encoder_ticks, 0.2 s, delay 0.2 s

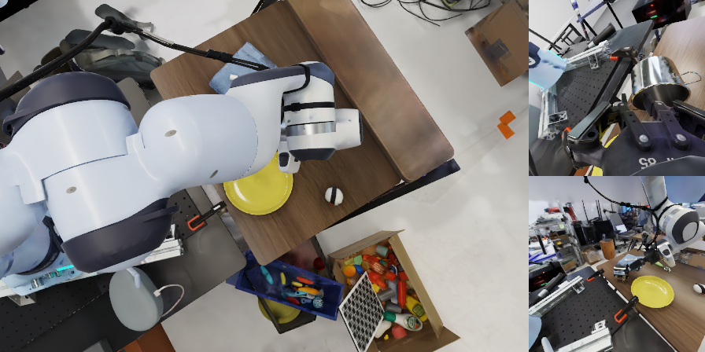R joints -14 54 5 -88 17 84 55, 439 19 81, -75 48 -46, 67 50 -55, 32. Camera 429 -213 906, 7 12 -99, 86 -52 0
1886,2666,2103,1045,2240,3005,2669,32

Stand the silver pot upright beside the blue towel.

1892,2640,2103,979,2245,3060,2666,32
